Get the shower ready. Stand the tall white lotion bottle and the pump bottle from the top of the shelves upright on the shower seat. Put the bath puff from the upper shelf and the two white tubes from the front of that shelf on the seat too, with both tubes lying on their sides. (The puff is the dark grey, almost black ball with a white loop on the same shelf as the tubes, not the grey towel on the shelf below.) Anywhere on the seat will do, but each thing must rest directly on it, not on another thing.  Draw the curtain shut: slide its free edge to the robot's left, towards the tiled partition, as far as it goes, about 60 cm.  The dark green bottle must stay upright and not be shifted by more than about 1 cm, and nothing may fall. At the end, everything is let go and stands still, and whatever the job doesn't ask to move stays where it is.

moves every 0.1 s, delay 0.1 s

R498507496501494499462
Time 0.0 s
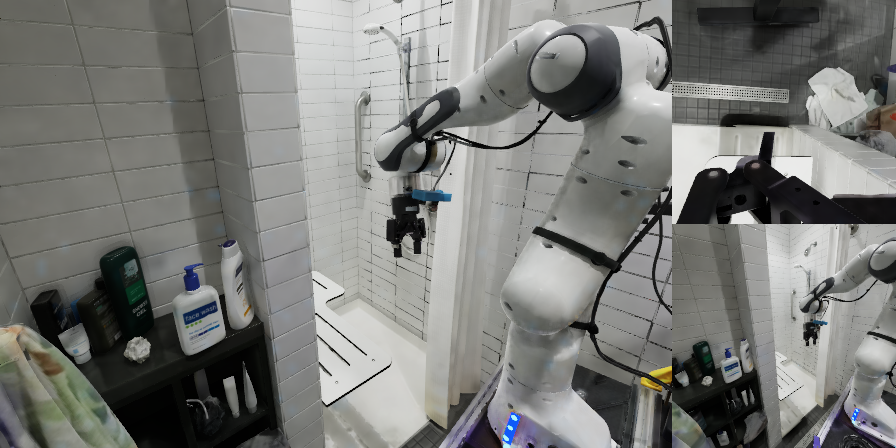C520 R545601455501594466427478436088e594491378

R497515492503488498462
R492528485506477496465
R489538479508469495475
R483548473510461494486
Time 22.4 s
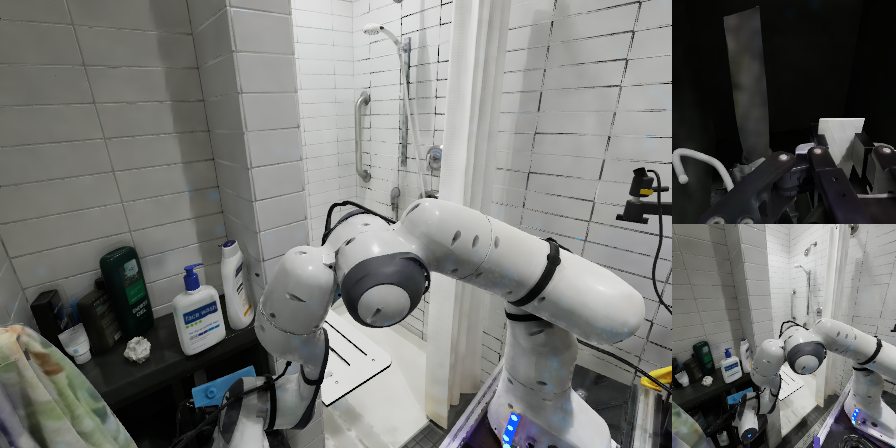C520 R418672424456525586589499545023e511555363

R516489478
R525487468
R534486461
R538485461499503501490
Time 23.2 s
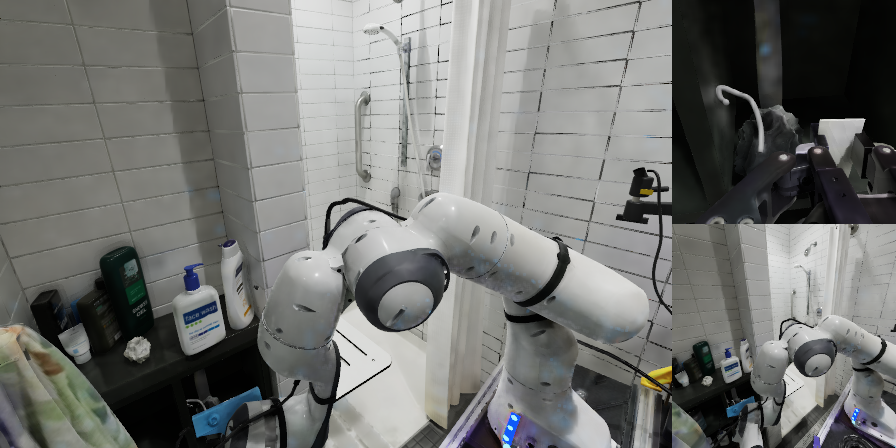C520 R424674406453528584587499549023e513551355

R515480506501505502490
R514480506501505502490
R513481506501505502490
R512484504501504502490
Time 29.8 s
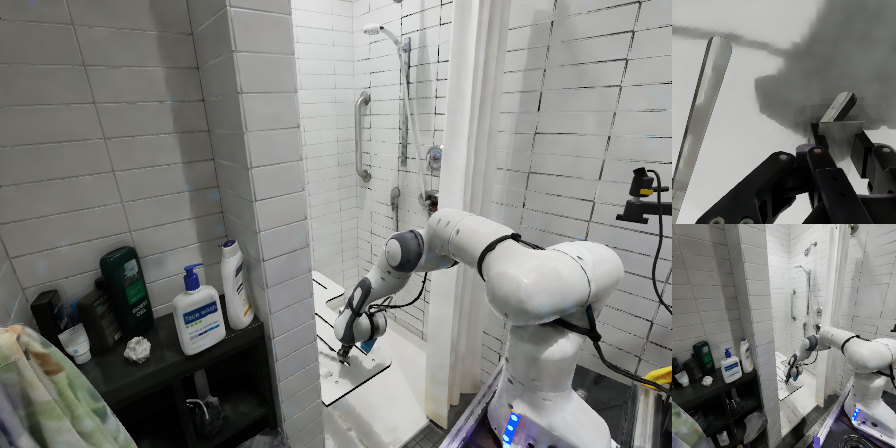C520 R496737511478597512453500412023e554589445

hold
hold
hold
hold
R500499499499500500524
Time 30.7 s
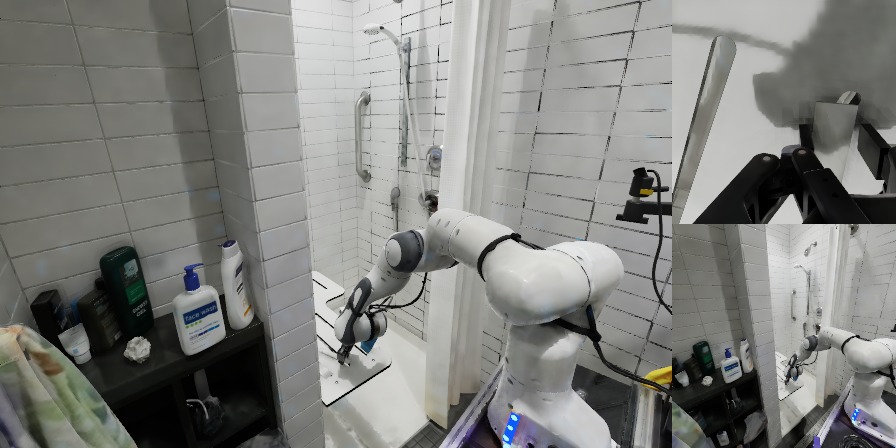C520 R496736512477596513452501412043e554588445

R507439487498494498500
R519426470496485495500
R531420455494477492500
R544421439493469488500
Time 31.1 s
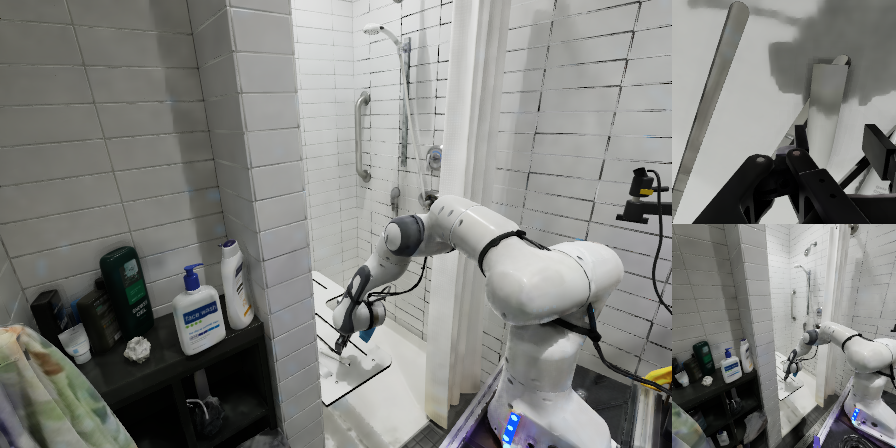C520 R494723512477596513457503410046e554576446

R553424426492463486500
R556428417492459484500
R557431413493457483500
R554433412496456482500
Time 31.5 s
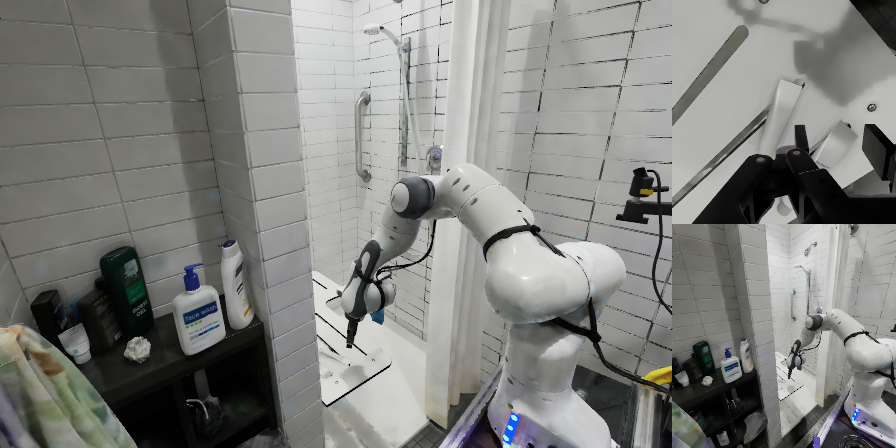C520 R504705498486599504489503401046e557551445

R553435413498456482500
R548437414500455481540
R542438414502454481540
R532440415505454481539
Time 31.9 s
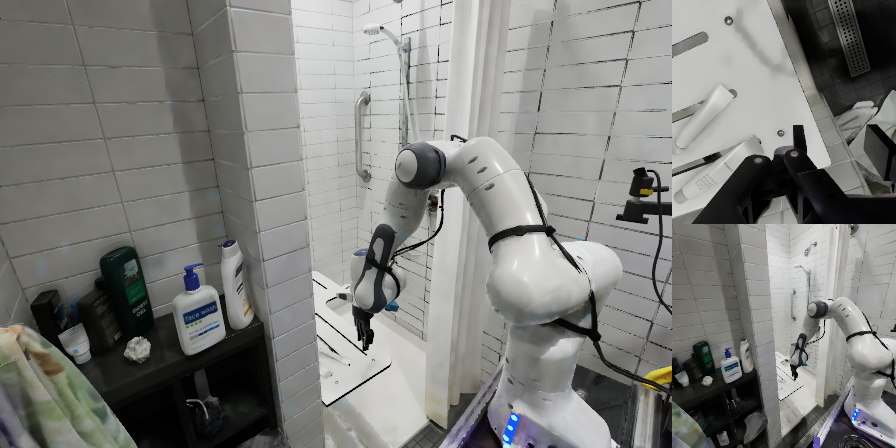C520 R515691476500600501531501405053e556531434

R523443416507454481529
R509448418509456482520
R497454420512458483510
R482463426515459485500
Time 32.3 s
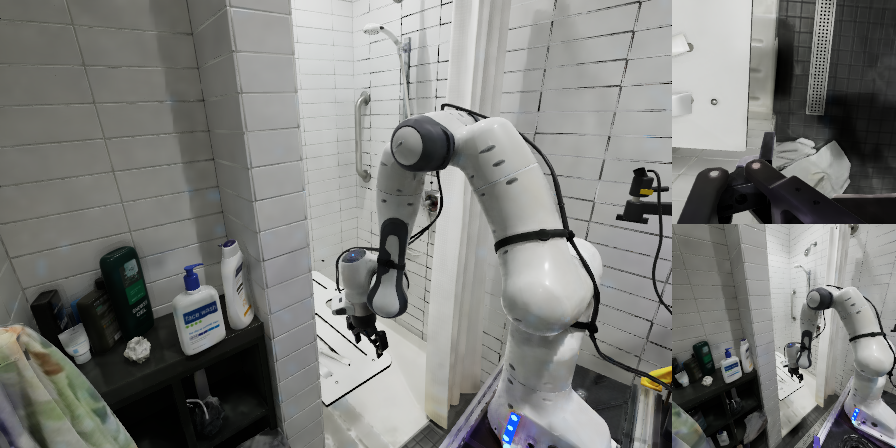C520 R516678453513598512570499429087e549516414

R471471433518460487500
R461481442521462490500
R453489450524462492500
R446497459527463496500
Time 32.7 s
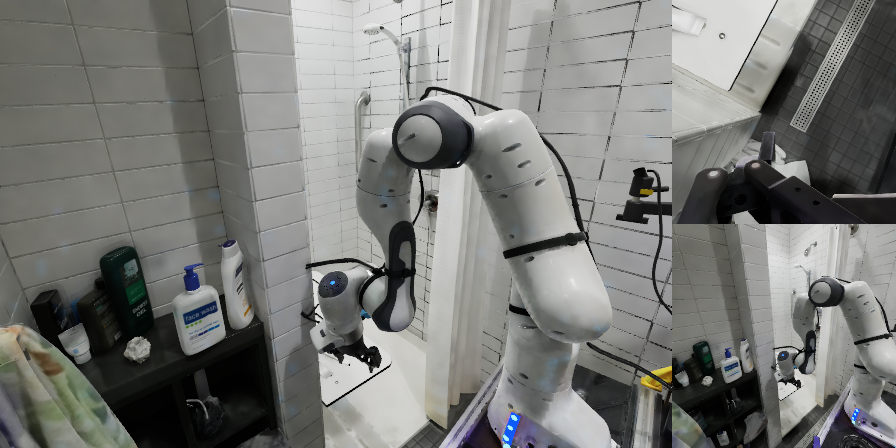C520 R505672430514593533593500463088e542510394

R438503466528463499500
R430512471529465504500
R425518472529466507500
R419523473527470512500
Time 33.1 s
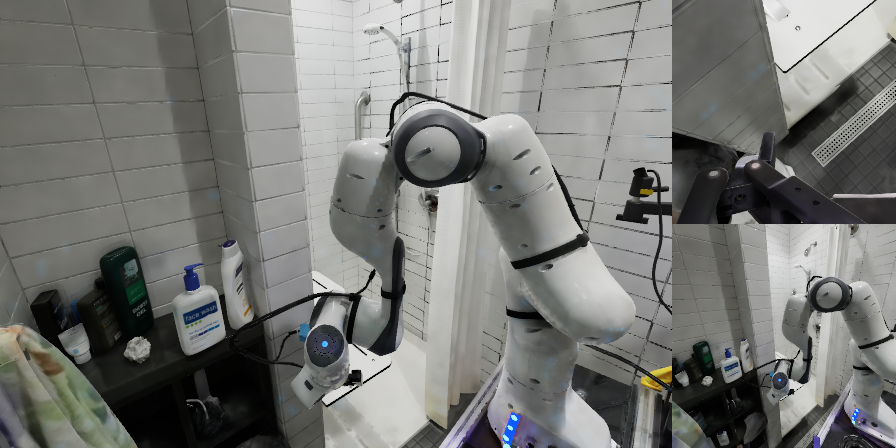C520 R487672416496581559600505499088e534514378

R414526473525472516500
R410527476521478524500
R408527479516482529500
R409525483509488535500
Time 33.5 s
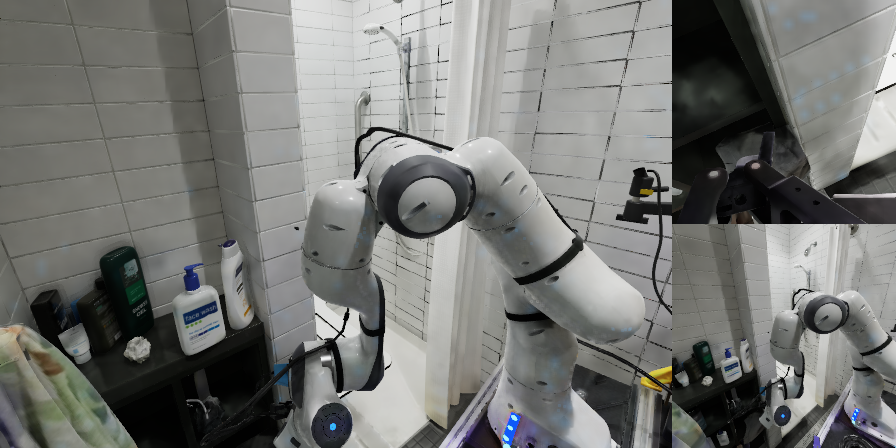C520 R464678407467562571594519527088e523527365

R410522486502492539500
R416518490497494539500
R422515492495495539500
R434510494496494533500
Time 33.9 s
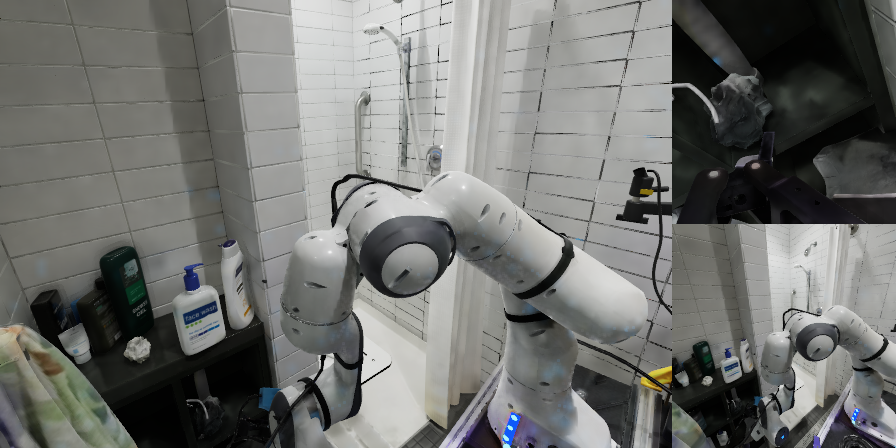C520 R440683403442543569579551535088e515543359

R444508493498492528500
R462505494500493518500
R477503495501495511500
R487500496501497506500
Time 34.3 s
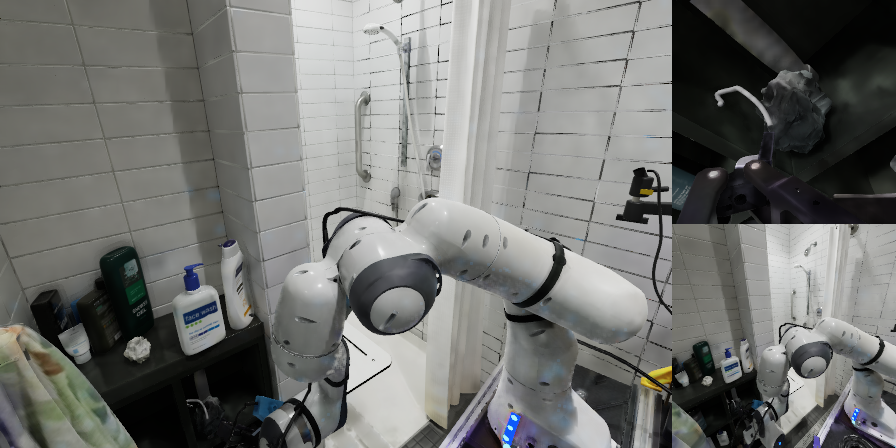C520 R426686402430529565562569536088e512554358

R492497496501497504500
R494496497501497503500
R496496498501497503500
R498498499
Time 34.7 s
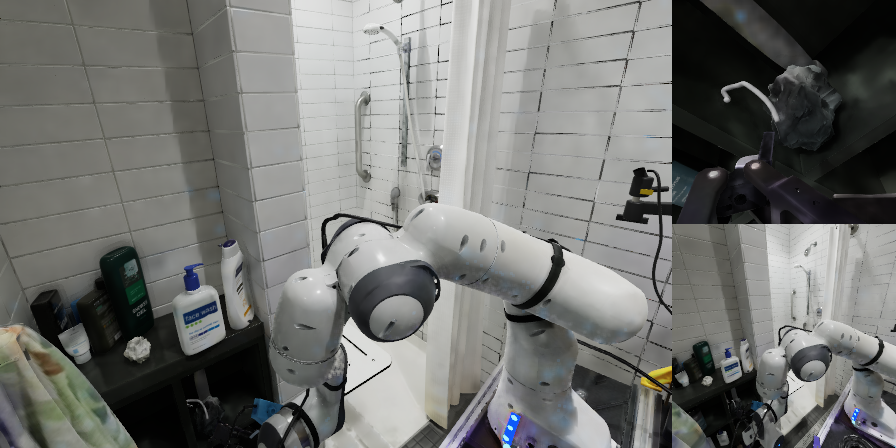C520 R423686402428527564560571537088e511557357

hold
hold
hold
hold
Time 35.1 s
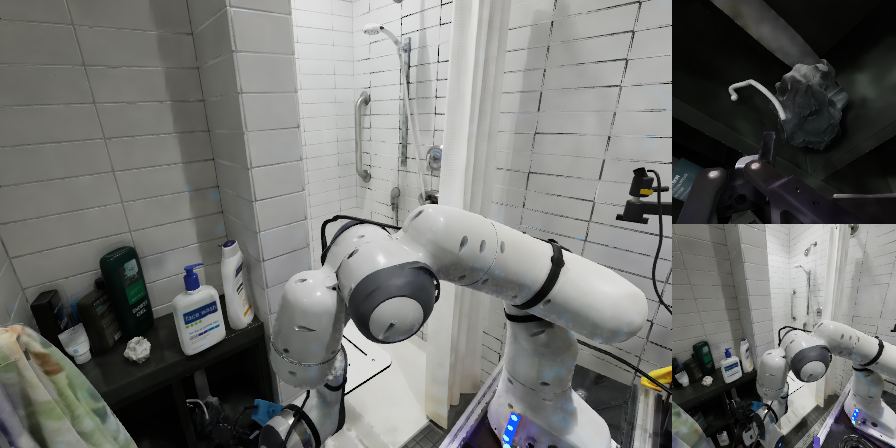C520 R423686401426525563558572539088e511557357

R501500502
R501500502
R501499502
hold
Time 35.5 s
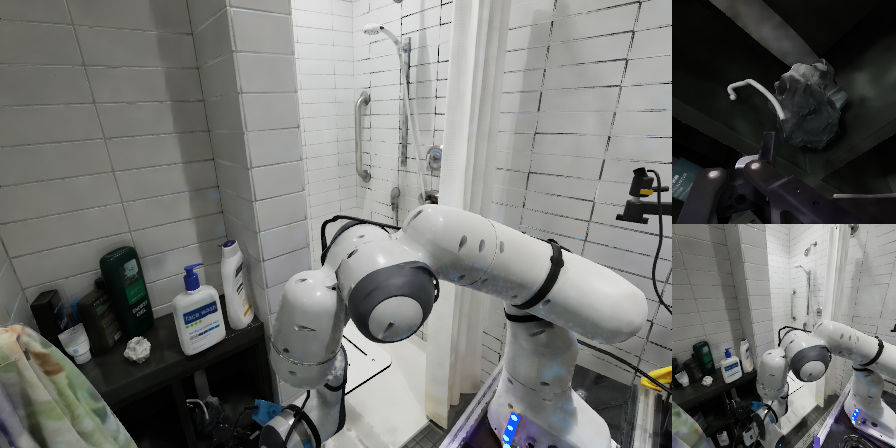C520 R423686401427525563558572538088e511557358

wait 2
R500498499
R492499506
R484500514
R472502524500501500500
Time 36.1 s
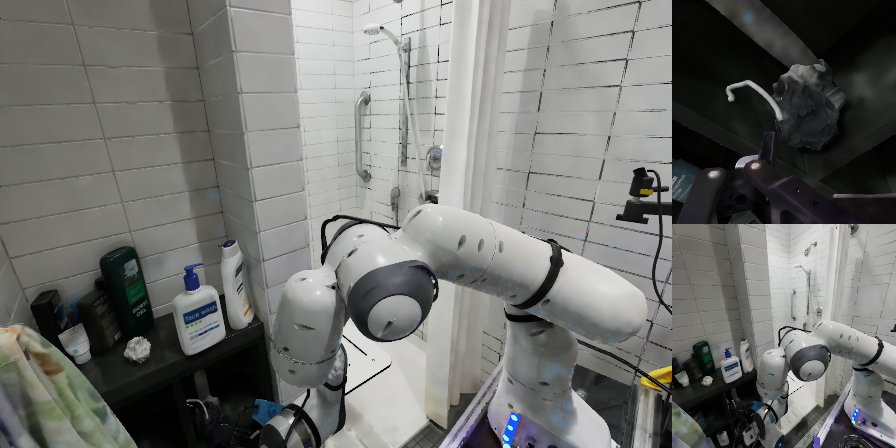C520 R423686402427525563558572538088e511557359

R463505532
R462510532
R464514529
R469516522
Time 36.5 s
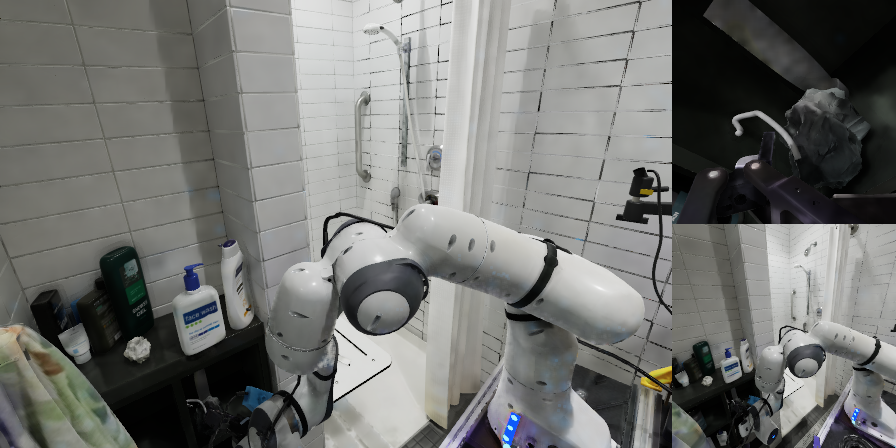C520 R415684410427524565557574537088e510559364

R473517516
R477516510500498497500
R480514507500498497500
R485513503500498498500
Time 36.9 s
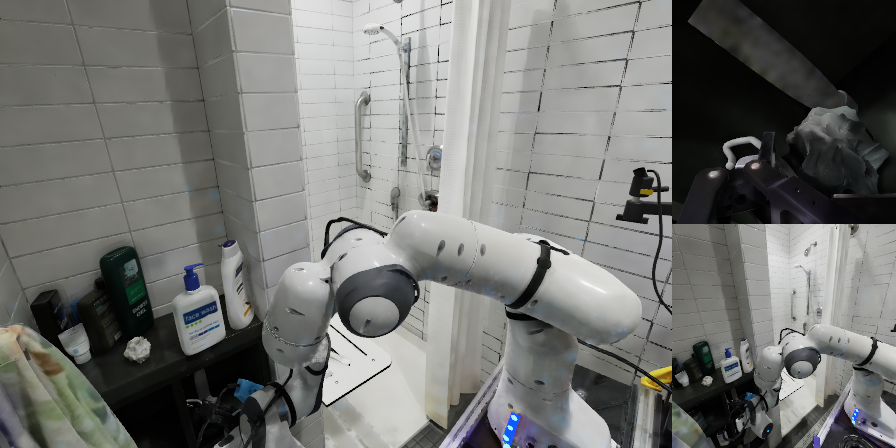C520 R409685416428524565557573537088e509564368

R489511501500498498500
R492511499500498497500
R493510498500498497500
R494510498499498497500
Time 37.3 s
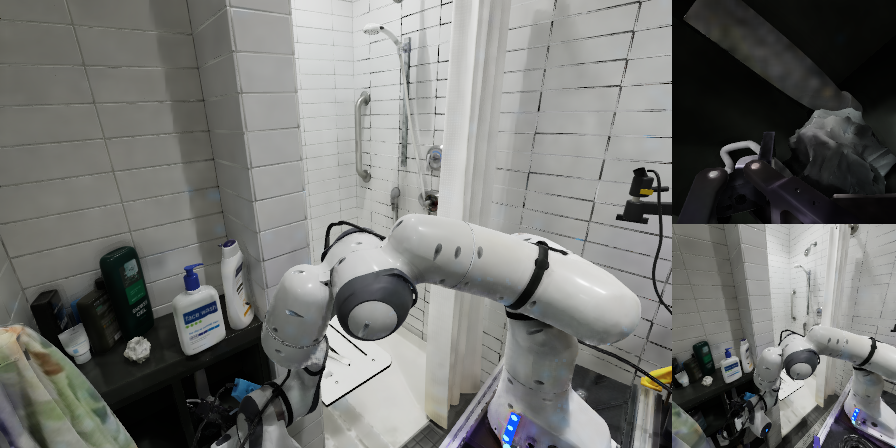C520 R407686417428523565557574537088e509566369

R494509498499498497500
R495507499500499498460
R496504499500499499460
R498502498500499499460
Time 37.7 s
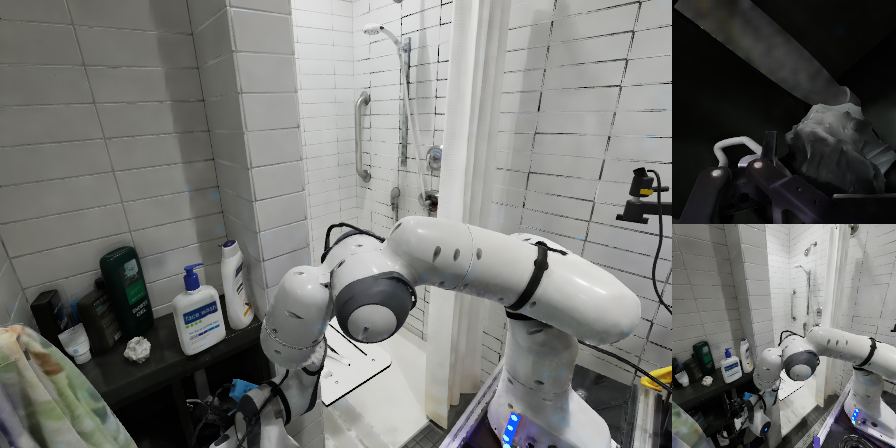C520 R406687418428525564558573537080e509567369

R500501497500500500460
R504496495500500500460
R507492493500500500460
R517489487500500500460
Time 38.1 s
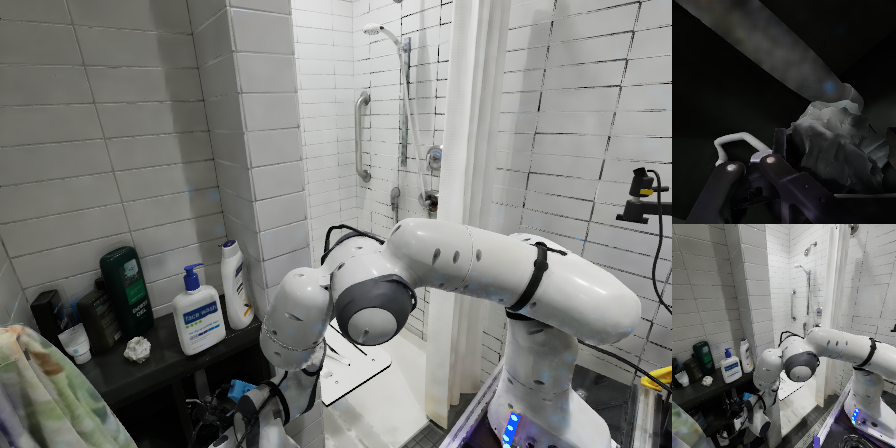C520 R405688417427525564558572537073e509567369

R528486481
R542484473
R553482466
R555483466500503502490
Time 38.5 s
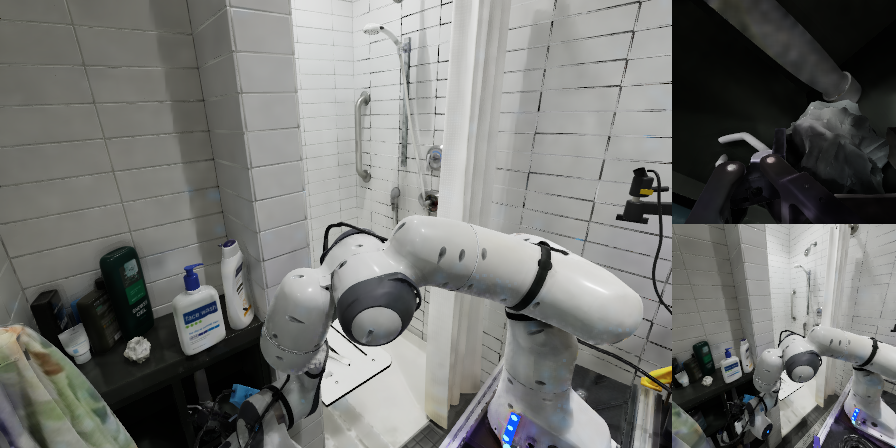C520 R409687412426526562558571539073e509564365

R554483469500503502490
R541483481500504502490
R529482492499504502490
R518481501499504503490
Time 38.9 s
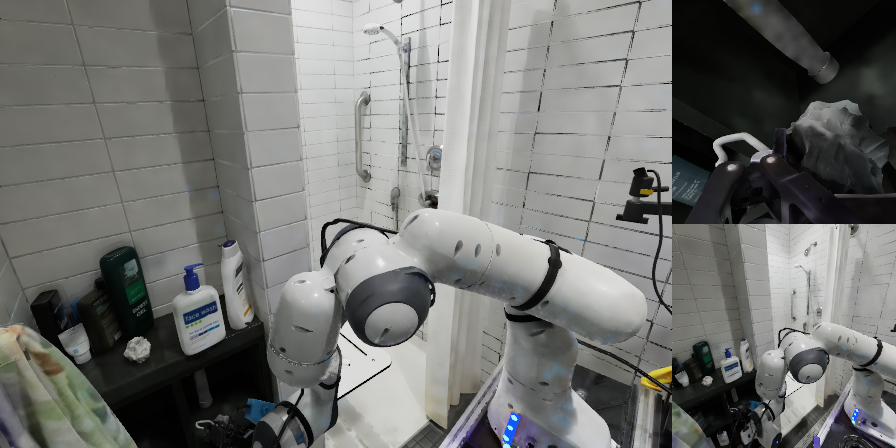C520 R420688402426527562559571540073e511559359

R513481505500504503490
R511482505500504503490
R511483505500504503490
R511487503499503502490
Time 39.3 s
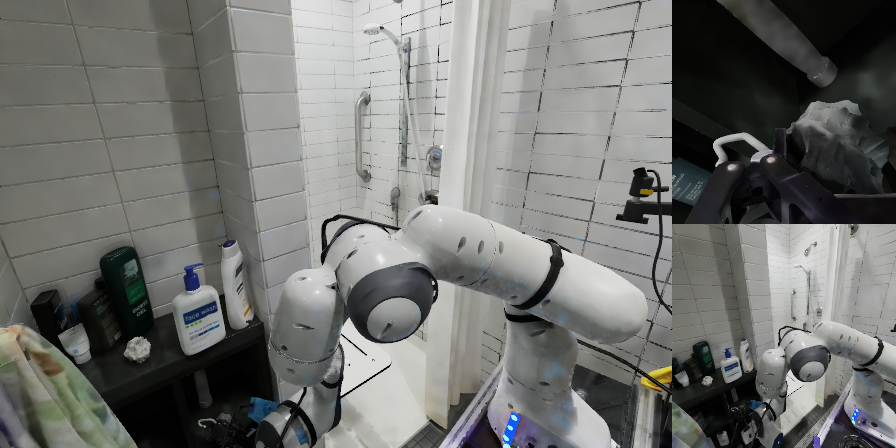C520 R421686402426526562558571539073e511557358

R509492501
R507497501
R504500501
R501502501
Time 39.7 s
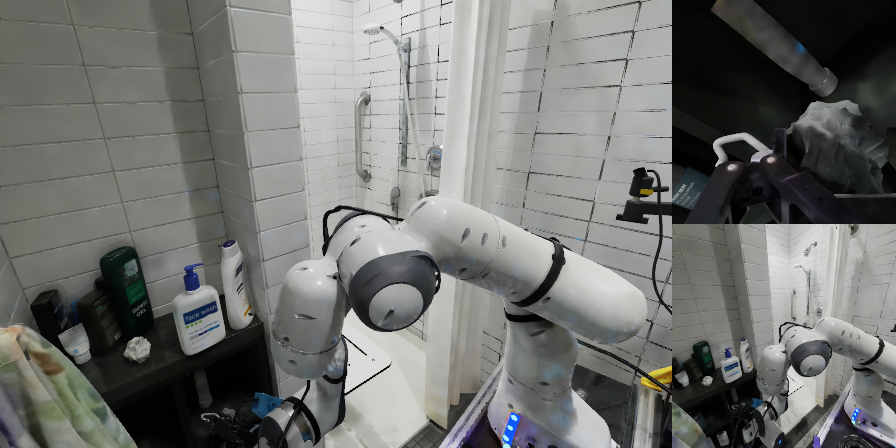C520 R423682402427526564558572537073e512554359

R499503501
R498503500
R497502500
R497502499
R497502499
R497502499
R497502500
R497502500
R498502500
R498503500
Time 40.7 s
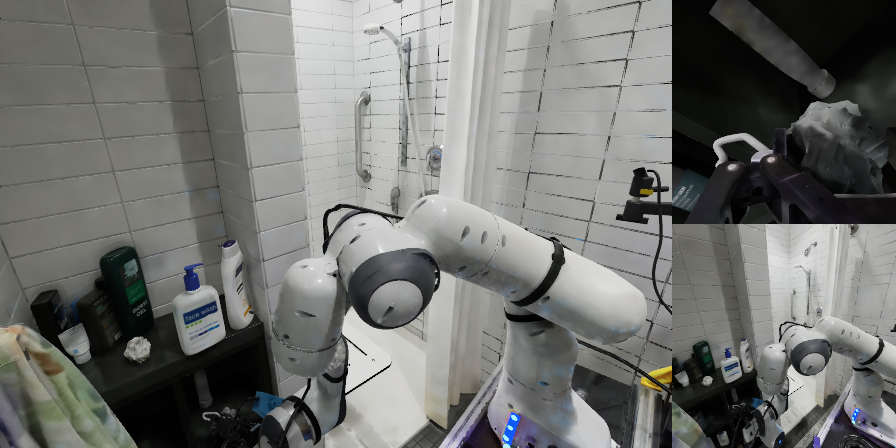C520 R424682403428526564558573537073e512553359

R499503500
R499503500
hold
hold
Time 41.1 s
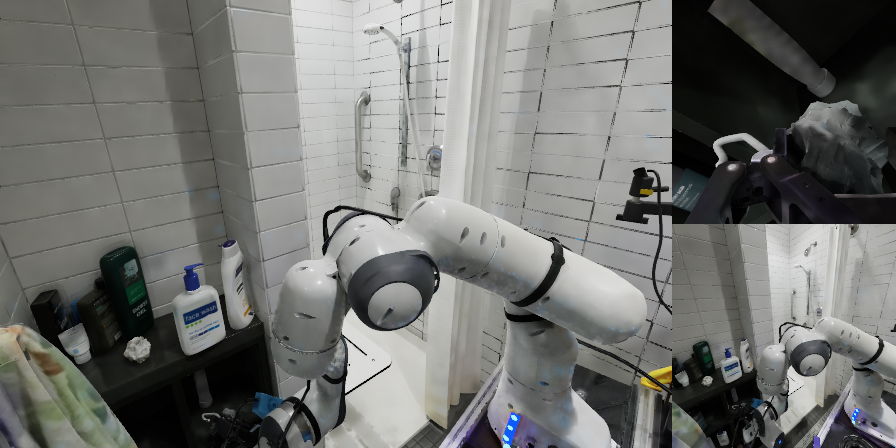C520 R423683403428526564558573537072e512554359

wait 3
R514501500500503499490
R527503501499506498490
R551506502496512496490
R569507502495516494490
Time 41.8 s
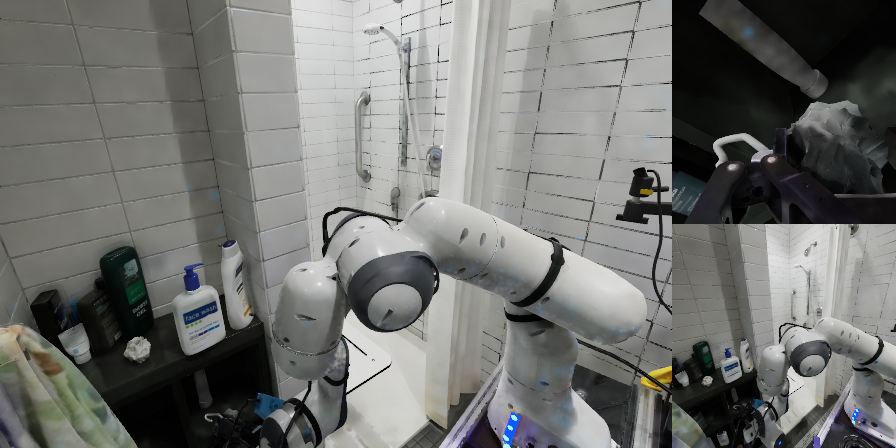C520 R426685403430527566560572534072e512554359

R585503505493520493490
R593499509491522492490
R597494517489523492490
R599492523487524491490
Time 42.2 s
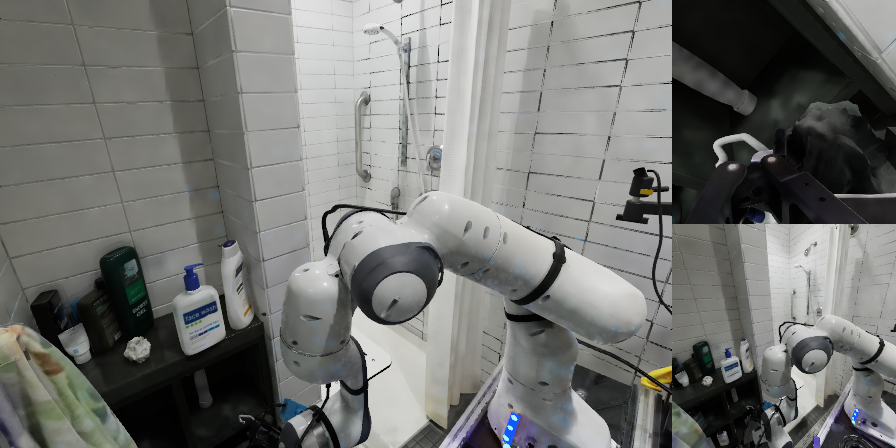C520 R449691405446536576571569517072e513551359

R598492531485524491490
R597493535483525491490
R593493541482523491490
R590493544482522492490
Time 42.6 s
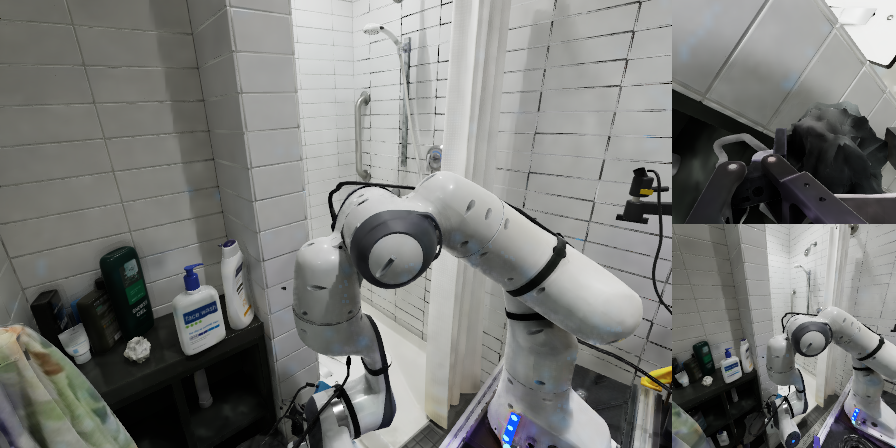C520 R475692415469550581578562492072e515542367

R584493552483519493490
R579493557484517494490
R568494564485512495490
R560496568487509497490
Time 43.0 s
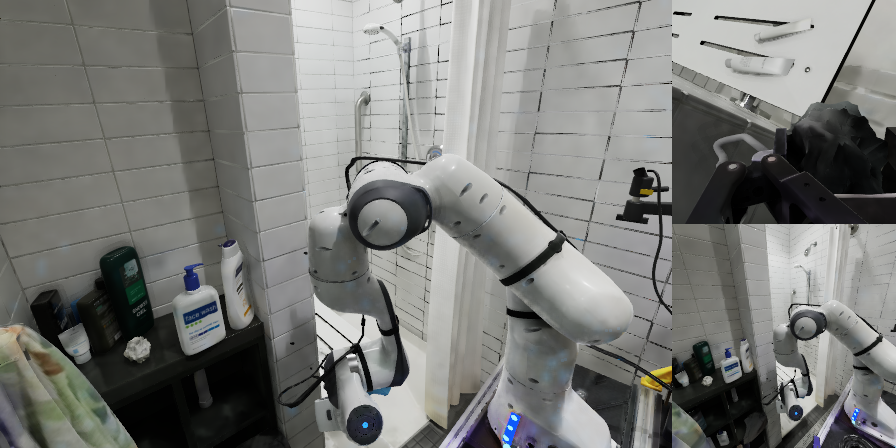C520 R499693432490563577579552468072e518536382

R549497573489505499490
R542499575491502500490
R532501578494500501490
R523504580497498502490
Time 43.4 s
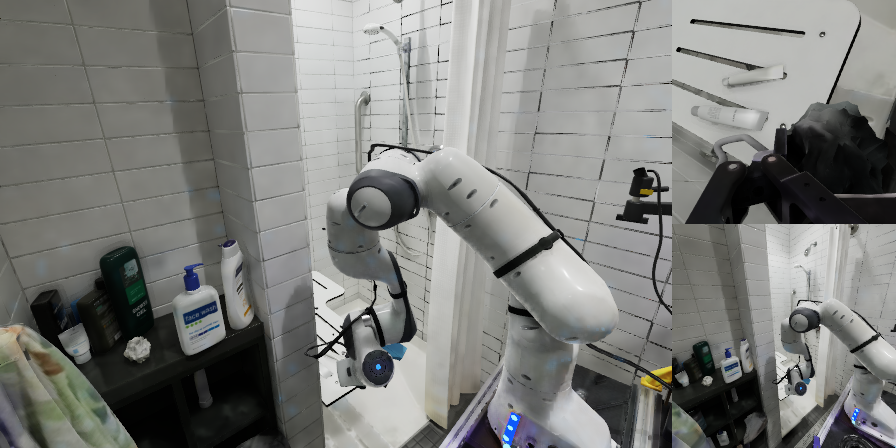C520 R514693457496569572579546460072e523534399

R515509582500497504490
R510515583502496505490
R506522584506498506490
R503525586510499507490
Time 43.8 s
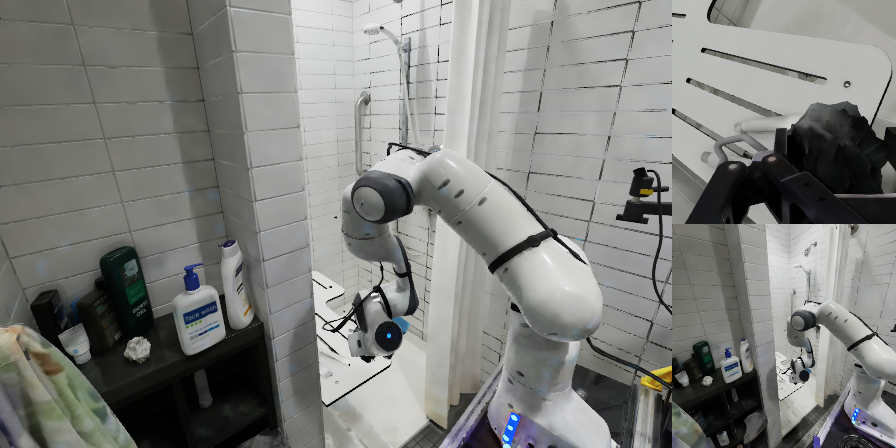C520 R519693484492567574579550464072e528538414

R499531586518501508490
R496536585523502510490
R493544576526504509490
R492551568528506509490
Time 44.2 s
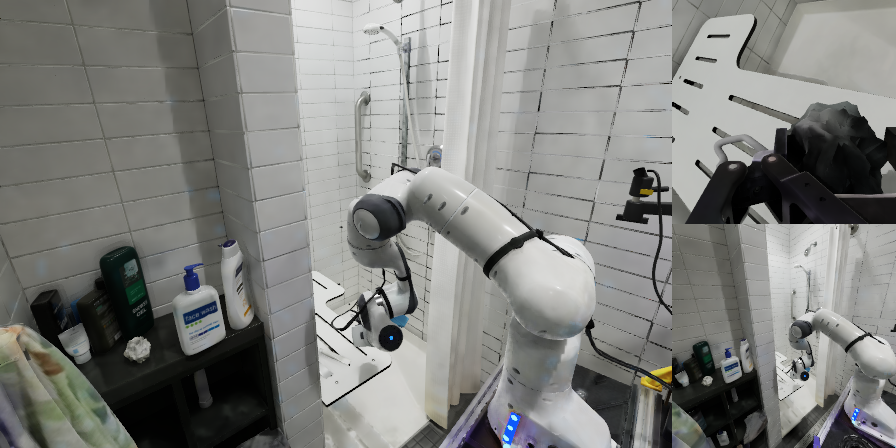C520 R521698510489551585574561473072e530553424

R492555550523506507490
R492556536518505506490
R494551523511503504490
R496543517507502502490
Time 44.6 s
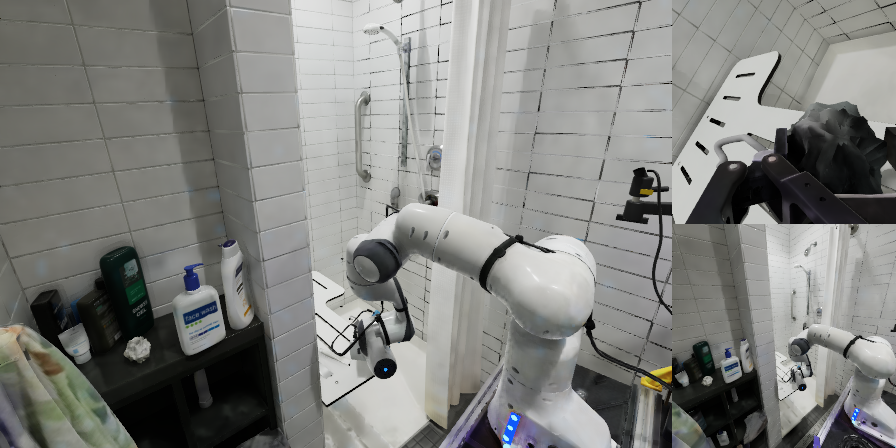C520 R519712524491530595569571484071e529578427

R497533513504502501490
R498525511503502500490
R498519508
R499515505e515518509
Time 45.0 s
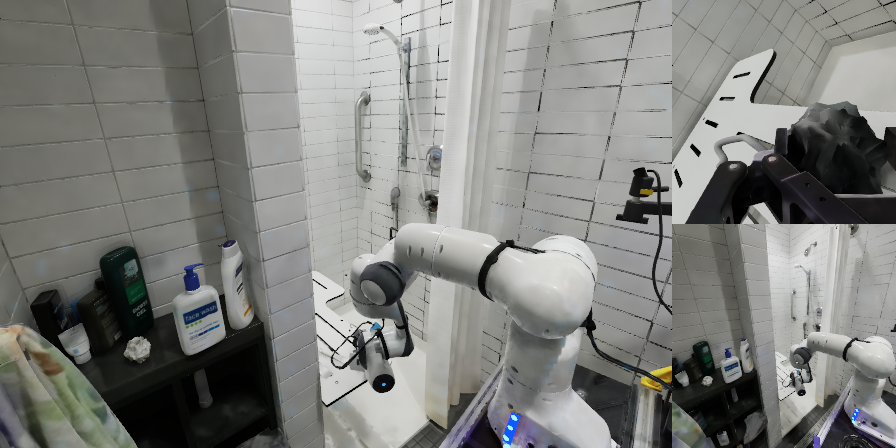C520 R519722527491526596568572486071e532592428

R499510503e513512508
R500506503
R499502504
R498501502
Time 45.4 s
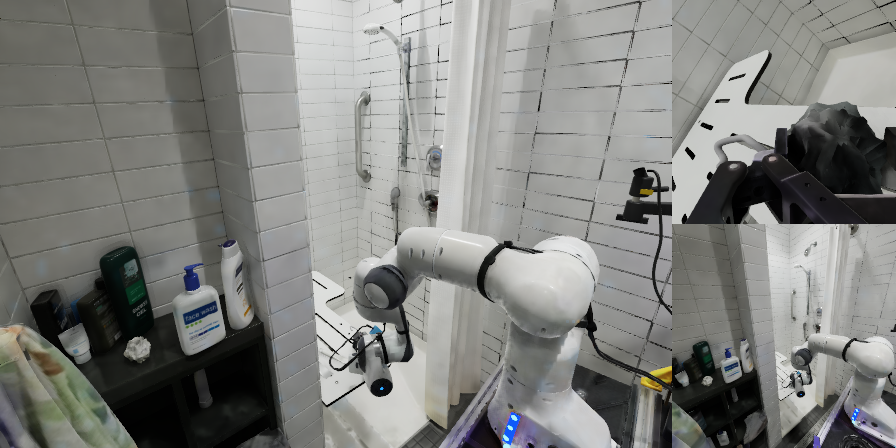C520 R519725528493526596567572486071e535596429

R498501501
R498502500
R498501500
hold
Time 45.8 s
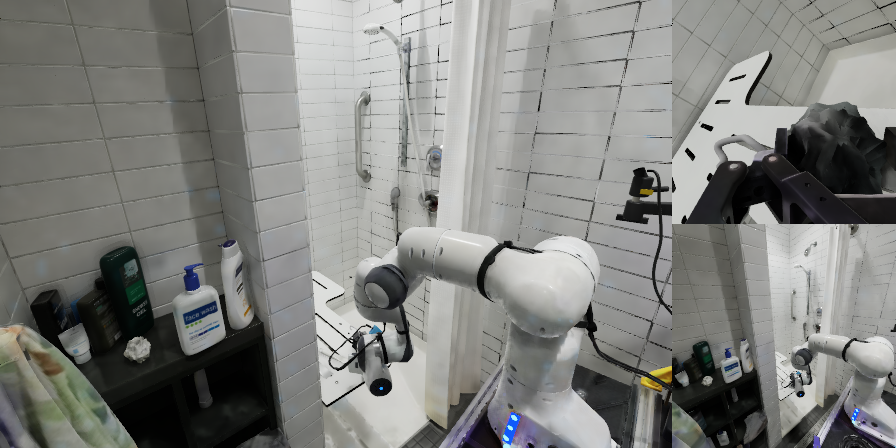C520 R519725528493525597568572486071e535596429

hold
hold
hold
hold
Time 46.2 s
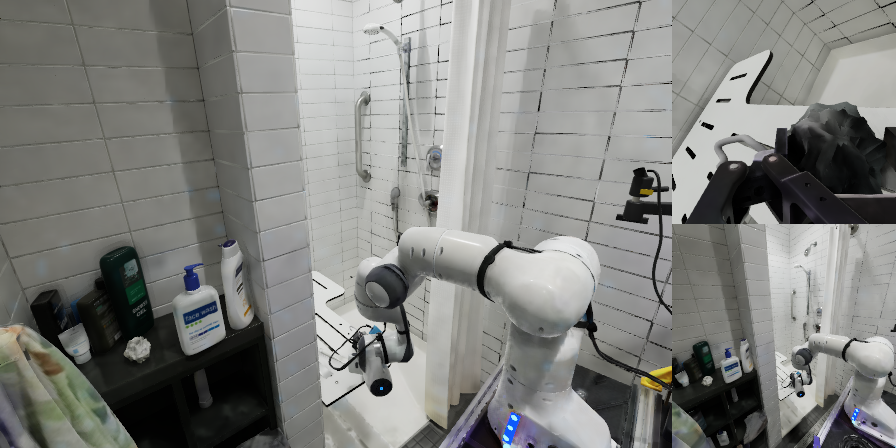C520 R518726528493525597568572486071e536596430

hold
R500500499500500500517
R500499499500500500517
R501494491500500500517
R502489482500500500511
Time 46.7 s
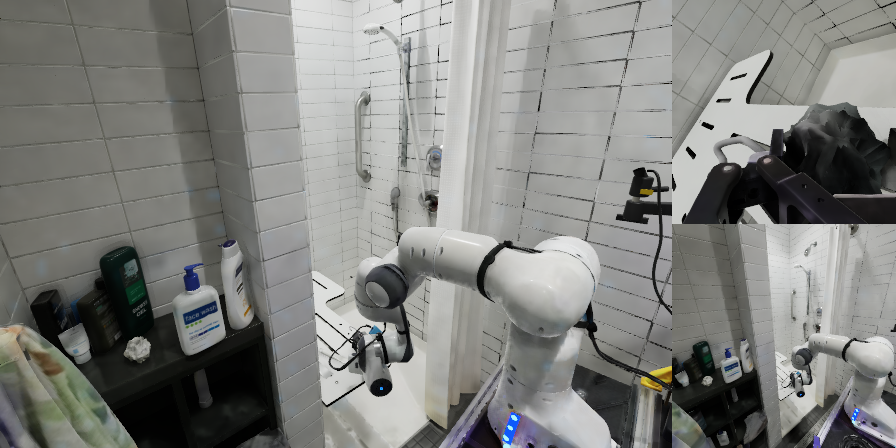C520 R518726528493525597568572486081e535596430

R503478465500499499500
R503466451e476449491
R501451437499495494500e468431483
R500439427498492490500
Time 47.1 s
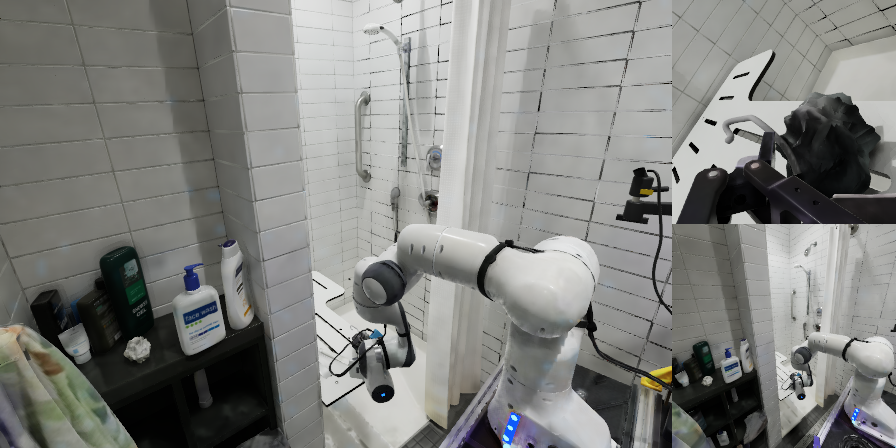C520 R519723521492524597569571488088e533591428

R499431423497487482500
R499425421497484477500
R499422422499481472500
R501420424500479469500
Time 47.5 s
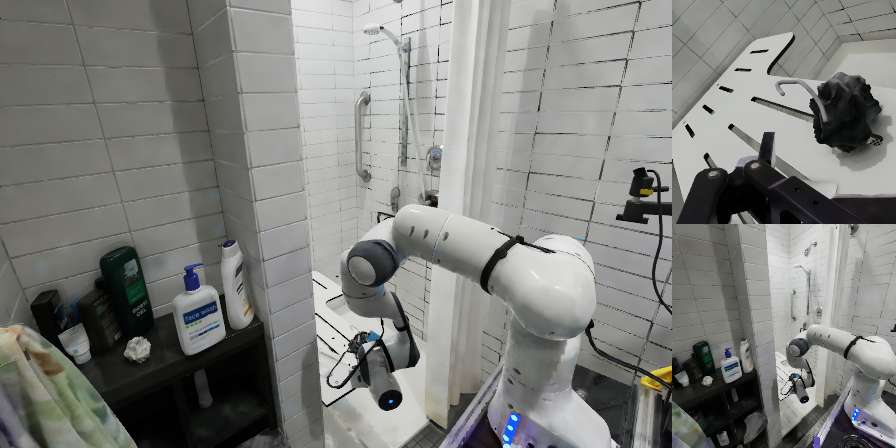C520 R514711500484527595581559497088e524574420

R500420427502478469500
R498420428503477469500
R495419429504478472484
R493419430504479474484
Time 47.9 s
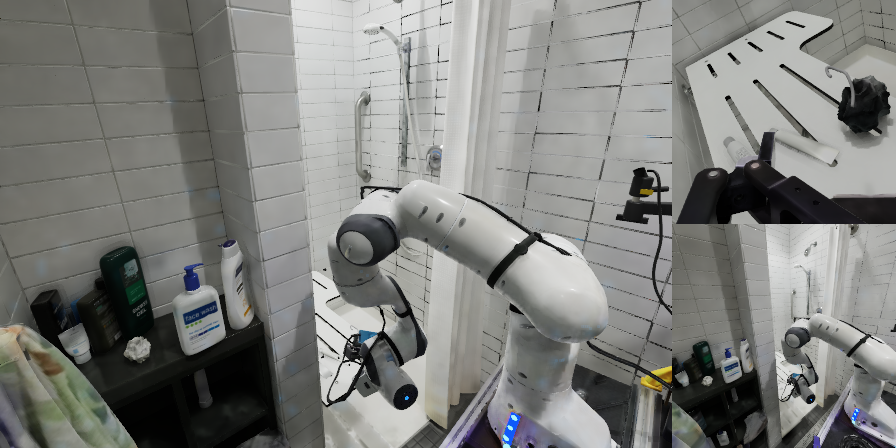C520 R510694479471532590593531519087e518553406

R489418431504482479487
R486419433504485483500
R483420436502490488500
R481422438501494491500
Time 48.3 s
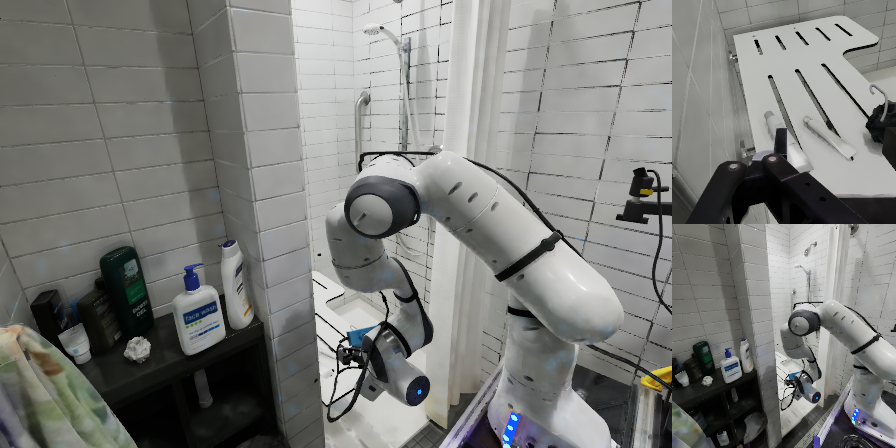C520 R501674459458534584591509541071e521533391

R477424439500498494500
R473425441499499496500
R470427443498501497500
R468429446497501498500
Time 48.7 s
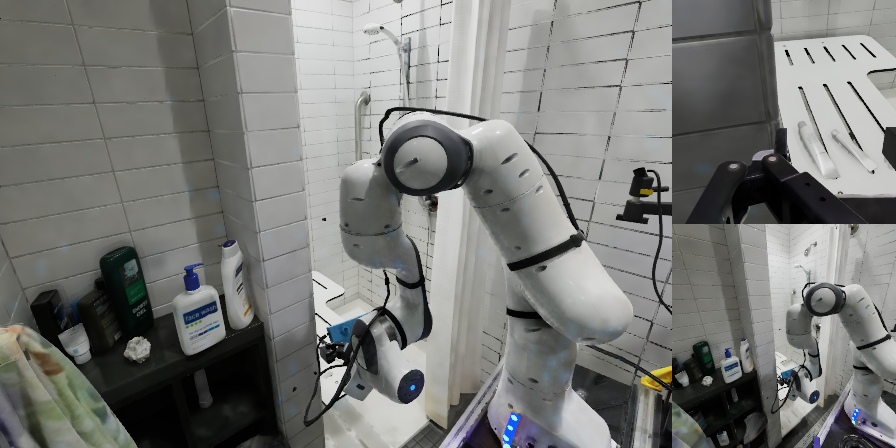C520 R489654442454533583588502548071e534514380

R466432449496502499500
R464434451495502499500
R460437453495502499500
R456439453495502499500
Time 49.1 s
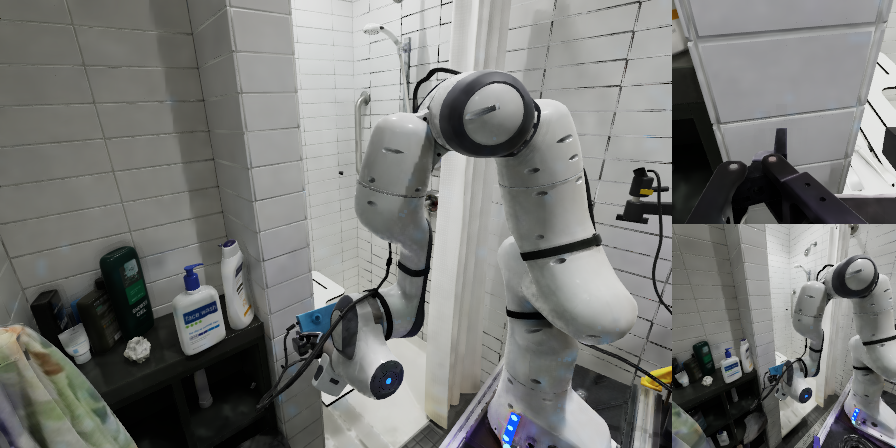C520 R474634428454532583587501548071e548503375

R453442454495502499500
R451445454495501499500
R449447455494501499500
R447448456494501499500
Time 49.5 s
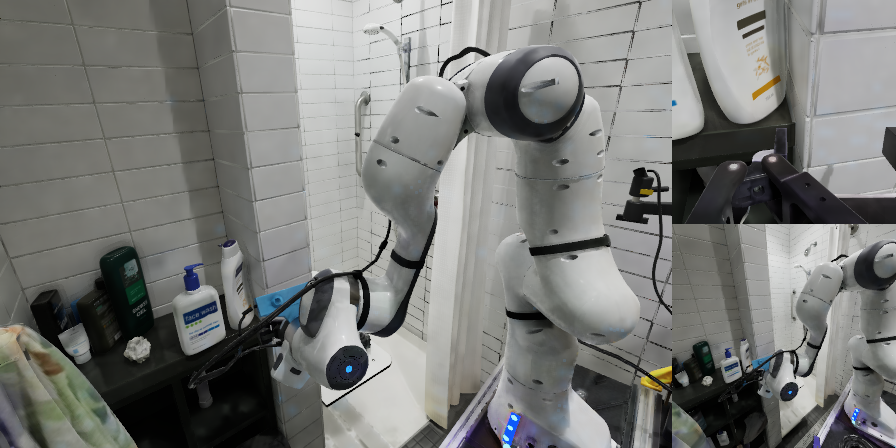C520 R458615416454532583587500549071e557498372

R445449458494500498500
R443450458494499498500
R444454462494498498500
R446459465495498498500
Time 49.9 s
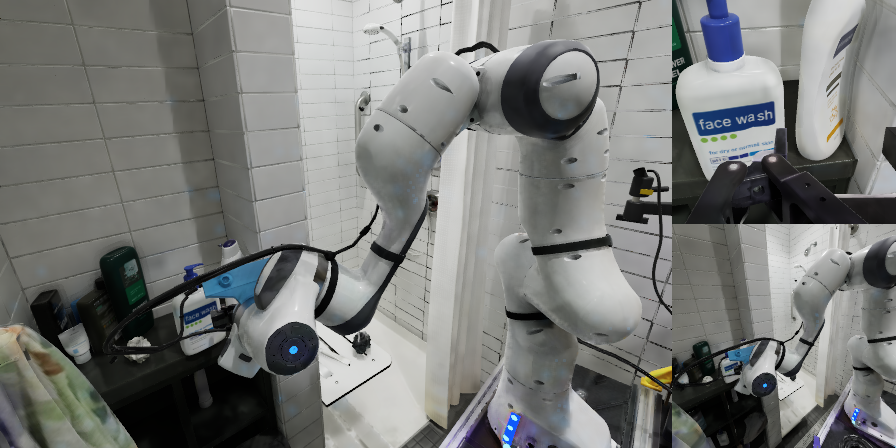C520 R440597404453533582587500550071e559497370

R453470470495498497500
R459480475495498497500
R473493481495499498500
R485503486495500498500
